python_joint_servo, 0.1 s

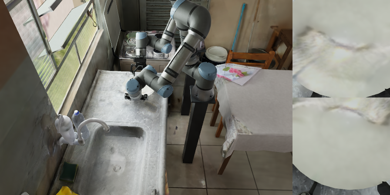R joints -37 -121 -110 -14 108 -34, 440 200 30, 0 50 -87, 100 0 0, 87. L joints -45 -106 -119 -68 69 138, 442 410 29, 0 -50 -87, -100 0 0, 87. Camera 288 1430 1109, 6 -69 -72, -100 -8 -2
right.servo_j([-0.642, -2.115, -1.919, -0.248, 1.876, -0.586])
right.gripper.move(0.087)
left.servo_j([-0.791, -1.842, -2.073, -1.179, 1.204, 2.415])
left.gripper.move(0.087)

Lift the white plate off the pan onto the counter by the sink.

right.servo_j([-0.630, -2.146, -1.908, -0.258, 1.850, -0.575])
left.servo_j([-0.797, -1.864, -2.099, -1.101, 1.229, 2.398])
